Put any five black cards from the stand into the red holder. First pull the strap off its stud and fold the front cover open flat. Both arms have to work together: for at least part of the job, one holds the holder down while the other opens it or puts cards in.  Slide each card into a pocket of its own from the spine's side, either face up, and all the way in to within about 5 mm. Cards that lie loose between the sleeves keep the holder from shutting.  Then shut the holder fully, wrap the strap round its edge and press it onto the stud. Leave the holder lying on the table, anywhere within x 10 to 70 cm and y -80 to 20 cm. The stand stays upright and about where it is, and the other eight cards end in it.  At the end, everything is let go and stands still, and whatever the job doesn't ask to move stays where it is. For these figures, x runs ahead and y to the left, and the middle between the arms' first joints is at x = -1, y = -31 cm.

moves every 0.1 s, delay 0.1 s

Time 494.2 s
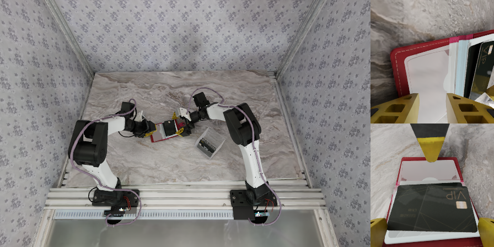C560 R489729378412544481478499598084 L463733372563576519573434518022

R506504497 L495509493495498504500
R504504496 L495509494495498504500
R504504496 L495509494496498504500
R504504496 L496509494496499504500
R504504496 L495509494496498504500
R503503496 L495509494495498504500
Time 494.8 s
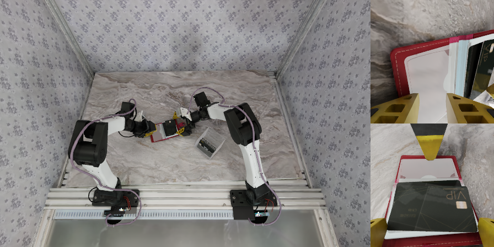C560 R489730378412544481478499598084 L463733372563576519573434518022

R503503497 L495509494496498504500
R502503497 L495509494496498504500
R501503498 L495509494496498504500
R501502499 L495509493495499504500
R501503499 L495509493495499504500
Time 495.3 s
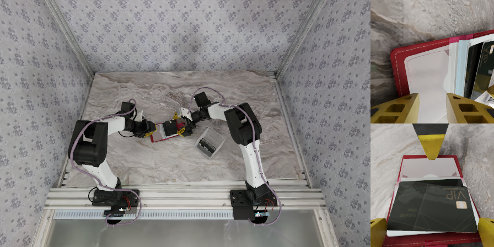C560 R490729378412544481478500598084 L463733372563576519573434518022

R500503499 L495509493495498504500
R500502499 L495509494496498504500
R500502499 L495509494496498504500
R500503499 L495509494496498504500
R500503499 L495509494495499504500
R500502499 L495509493495498504500
R500503499 L495509494496498504500
R499498499499497502500 L495509494496498504500
R497493500499493504500 L496509494496498504500
R491491500499494505500 L495509493495498504500
R485488502500496505500 L495509493495498504500
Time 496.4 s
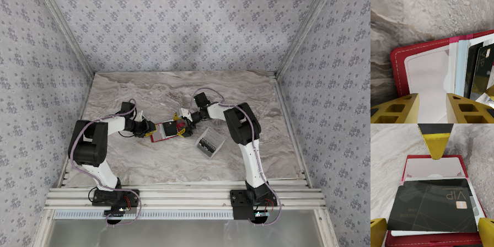C560 R490730377412542477475501597084 L463733372563575519573434518022

R482490499501498504500 L495509493495499504500
R479493499501499503500 L495509494496498504500
R480494500502499502500 L496509494496498504500
R483497501502499502500 L495509494496498504500
R488500504502500502500 L495509493495498504500
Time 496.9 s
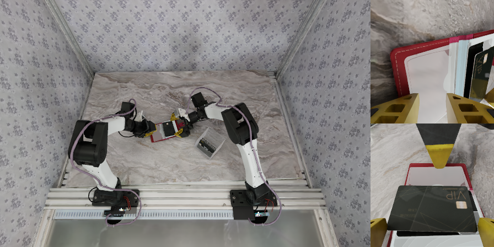C560 R486729375412540474473503596084 L463733372563575519573434518022

R491501507503500502500 L495509493495498504500
R492502507503500502500 L495509493495498504500
R494502506 L495509494496499504500
R496503506 L496509494496498504500
R499503507 L495509494496498504500
